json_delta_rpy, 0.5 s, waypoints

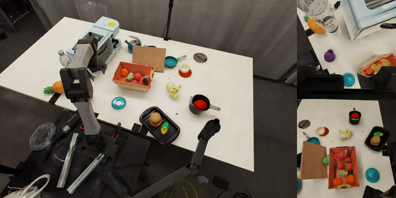R 351 171 175, 10 30 -95, 92 -40 -3, 74. Camera -144 -339 918, 51 19 -84, 34 -94 0

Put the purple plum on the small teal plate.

{"arm": {"position": {"x": -89.2, "y": 63.4, "z": -42.5}, "rotation": {"roll": -5.7, "pitch": 1.6, "yaw": 32.6}}}
